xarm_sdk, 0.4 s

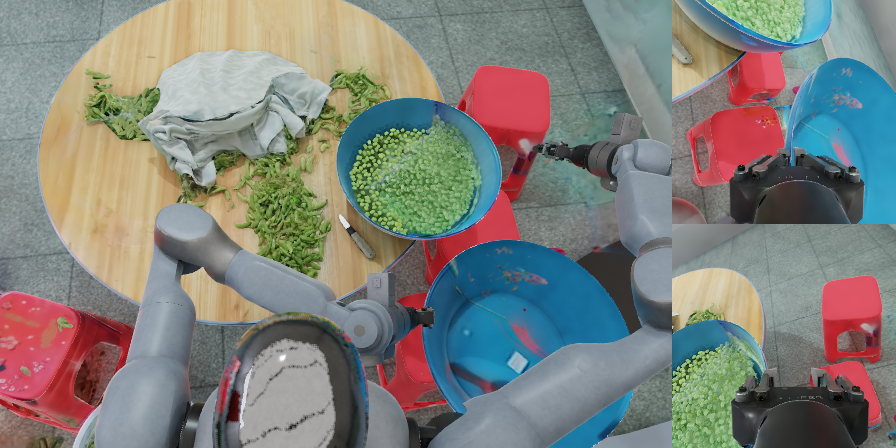R 693 -504 207, 60 27 -75, 5 -95 -30, 45. L 297 -240 144, 34 -53 -77, -9 -84 54, 7. Camera -28 -30 1206, 44 1 -90, 6 -100 2
right.set_servo_cartesian([693.4, -503.7, 207.0, -158.1, -36.0, -10.3])
right.set_gripper_position(374)
left.set_servo_cartesian([296.6, -239.7, 143.8, 145.2, -19.7, 6.9])
left.set_gripper_position(57)

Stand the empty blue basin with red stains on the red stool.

right.set_servo_cartesian([693.3, -504.0, 206.9, -158.1, -36.0, -10.2])
right.set_gripper_position(380)
left.set_servo_cartesian([305.4, -230.0, 77.7, 145.1, -19.4, 10.0])
left.set_gripper_position(0)
